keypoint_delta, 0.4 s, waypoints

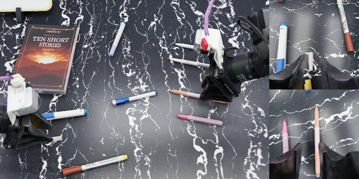R 165 646 415, -74 65 16, 22 2 97, 26. L -181 648 308, 89 43 11, 13 -2 -99, 25. Camera 701, 1 84 54, 100 -1 0

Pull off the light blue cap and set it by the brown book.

R494490513499499486496500496 L519485521503500526488500532
